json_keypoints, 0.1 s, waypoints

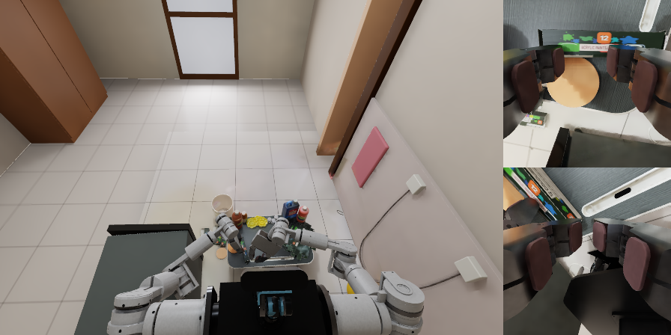R 398 6 71, -10 31 -95, -46 -86 -23, 25. L 493 98 52, 5 -21 -98, -97 -23 0, 67. Camera -86 66 1549, 65 -3 -76, -3 -100 2
{"right": {"points": [409.6, -30.5, 184.9, 408.3, 25.7, 76.5, 387.9, -12.8, 66.1]}, "left": {"points": [486.6, 122.5, 168.8, 450.5, 87.7, 51.3, 535.4, 107.8, 51.7]}}

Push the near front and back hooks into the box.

{"right": {"points": [398.3, -22.8, 185.8, 394.6, 30.9, 76.5, 381.9, -7.4, 66.1]}, "left": {"points": [486.9, 122.7, 168.8, 450.4, 87.8, 51.5, 535.4, 107.8, 51.6]}}
